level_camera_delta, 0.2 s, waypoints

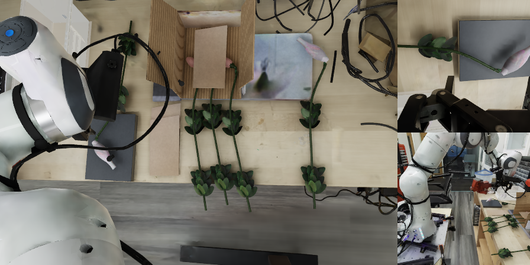R -357 719 136, -13 98 -14, -5 -14 -99, 88. Camera 865, -15 98 12, 99 15 0

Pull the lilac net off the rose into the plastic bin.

R511503457486549500500
